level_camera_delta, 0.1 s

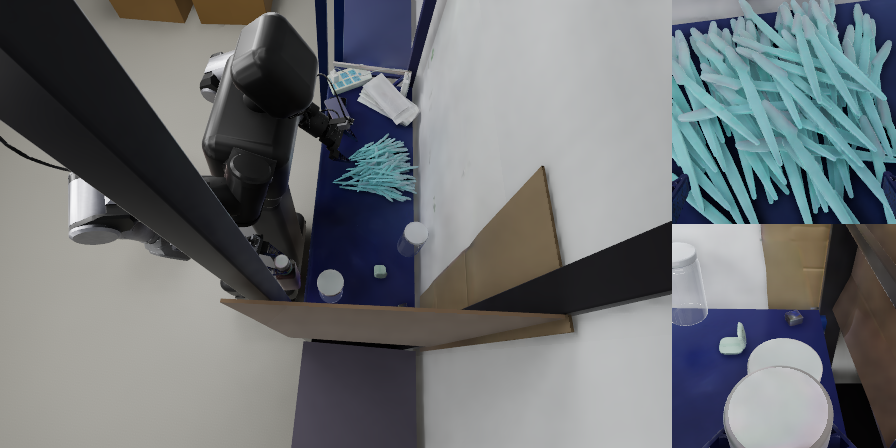R -147 923 261, 93 34 -14, -13 -6 -99, 39. L 67 1063 763, 79 58 -19, -24 0 -97, 103. Camera 1176, 0 92 39, 100 0 0

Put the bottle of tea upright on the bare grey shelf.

R459504448495516505461
